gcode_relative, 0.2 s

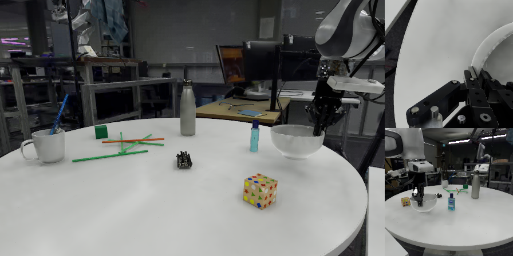R 300 -195 106, 8 7 -99, 75 66 10, 8. Camera 198 598 302, 57 -78 -24, -81 -59 0

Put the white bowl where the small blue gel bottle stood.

G91 G1 X-20.0 Y-6.7 Z-6.5 A0.2 B0.0 C-0.1 S0.4
